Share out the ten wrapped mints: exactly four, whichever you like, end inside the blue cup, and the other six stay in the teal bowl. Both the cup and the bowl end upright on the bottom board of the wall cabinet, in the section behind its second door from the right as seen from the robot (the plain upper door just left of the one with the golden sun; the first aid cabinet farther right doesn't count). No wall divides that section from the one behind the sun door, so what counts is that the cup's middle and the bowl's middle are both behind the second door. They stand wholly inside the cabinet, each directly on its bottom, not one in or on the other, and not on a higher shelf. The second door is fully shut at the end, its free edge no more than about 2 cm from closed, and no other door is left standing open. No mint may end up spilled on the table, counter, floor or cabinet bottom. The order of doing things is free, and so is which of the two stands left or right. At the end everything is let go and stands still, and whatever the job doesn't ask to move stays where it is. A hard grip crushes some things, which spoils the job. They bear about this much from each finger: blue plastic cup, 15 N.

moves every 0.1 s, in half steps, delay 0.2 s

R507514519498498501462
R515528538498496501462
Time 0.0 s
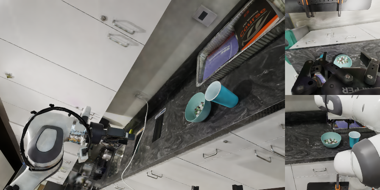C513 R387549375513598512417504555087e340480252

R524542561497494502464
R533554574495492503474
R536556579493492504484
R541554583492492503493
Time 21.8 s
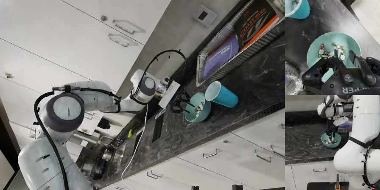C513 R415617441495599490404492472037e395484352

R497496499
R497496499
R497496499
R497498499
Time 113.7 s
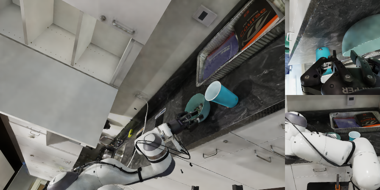C513 R421623429574561528480479596043e308520352

R515518509
R510514508
R506510506
R503508505
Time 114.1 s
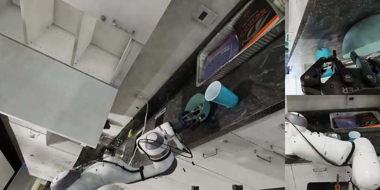C513 R422624430574561528480479596043e309522354

R502508503
R502508503
R504508502
R504506502
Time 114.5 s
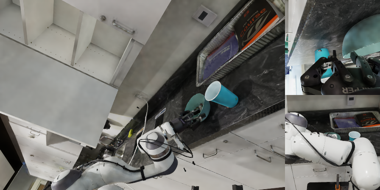C513 R423624430574561528480479596043e309522355

hold
hold
hold
hold
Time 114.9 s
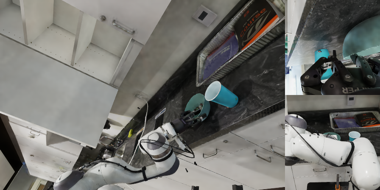C513 R423626430575560529480478596043e308525355

hold
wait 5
R499498498501502502460
R499498498501502502460
R499498498501500502460
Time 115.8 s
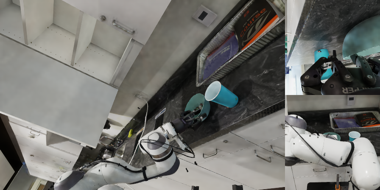C513 R423626431575559529480478596042e308525355

R497498499501500502468
R499498498499500503478
R498500497498502501488
R498500497498500501493
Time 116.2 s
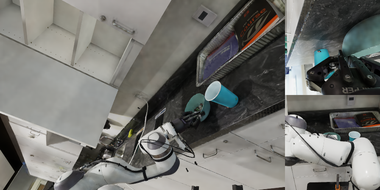C513 R423625431575559529480478595012e309525355

R498500497498500501493
R498500497498500501493
R500500496
R500500496
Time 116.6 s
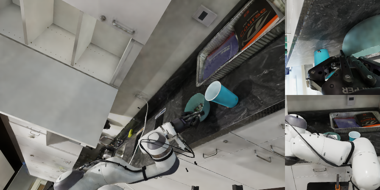C513 R423625431575560529481477595006e309525355

hold
hold
R498480494
R496458490
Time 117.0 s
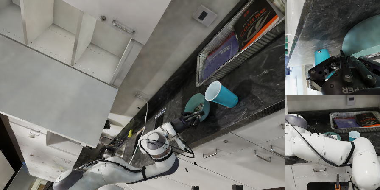C513 R423625430574560529481477595006e309524355

R496420490499496498493
R494386490499494498494
R487356491499490498493
R485340491500486500494
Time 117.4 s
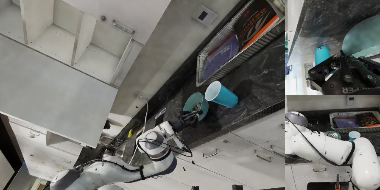C513 R424622430574560529481478596006e309521354

R479336492499484503494
R476338496498482504494
R472342504498480504494
R469346510496480505494
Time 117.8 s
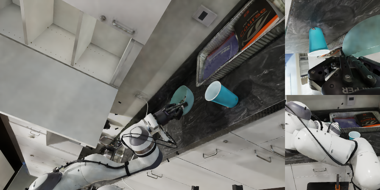C513 R424596431574558535473477594006e309505345

R464350518496478505494
R460352527496476505494
R458354534496474505494
R456352539498474504494
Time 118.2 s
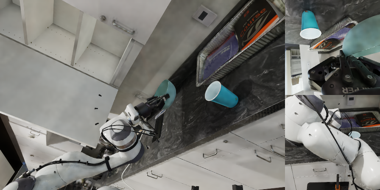C513 R421572434569558543463477590006e314488332

R456348547498474504494
R455344552499474503494
R454340555498472501494
R455338557498472501494
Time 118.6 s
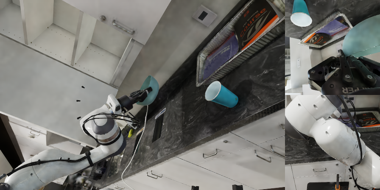C513 R417551438563559551452478585006e321476319

R457336556498472501494
R458334557498474501494
R458330557500476500494
R458326557501476502494
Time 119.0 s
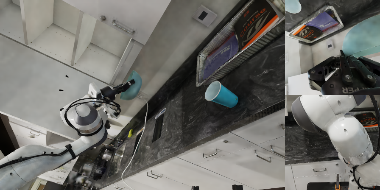C513 R414529445556560558442478578006e330468308

R463370542501482502494
R462368541501484502494
R460362542501484502494
R457352541502484503494
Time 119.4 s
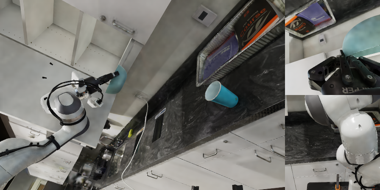C513 R411509451550560563434479572006e339464304

R458352538504484502494
R462390529504488502494
R465426520502492503494
R467454511502496503494
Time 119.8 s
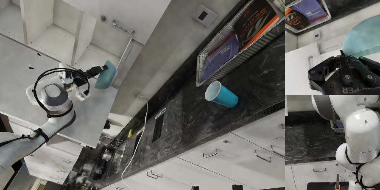C513 R410493456546560565430479568006e344462303

R468464506
R468464501
R467464500
R471466499
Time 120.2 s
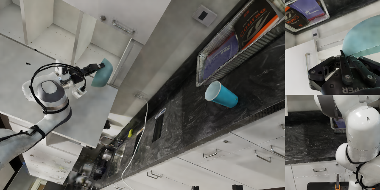C513 R410490458544561566429479567006e346462304

R482476495
R495486492
R502496492
R503502493
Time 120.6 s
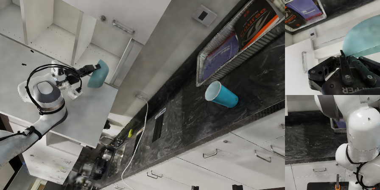C513 R405486459543560567428478566006e346462304

R502504496
R502506496
R502506496
R501504497
hold
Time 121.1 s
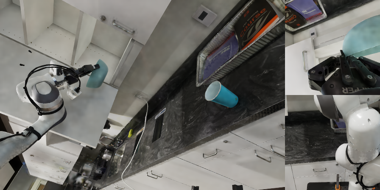C513 R405485458543560567429478566006e345462303

hold
hold
hold
hold
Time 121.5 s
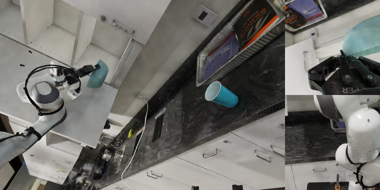C513 R406486458544560567429478566006e345462303

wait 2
R507500526
R512502549
R519502578
R526498602
R529494614
R533490619506498506494
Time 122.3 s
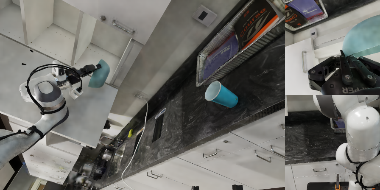C513 R406487462545560566428480567006e347462306

R534486621505498508494
R535482620506498510494
R529476595507500512494
R533476597509500514494
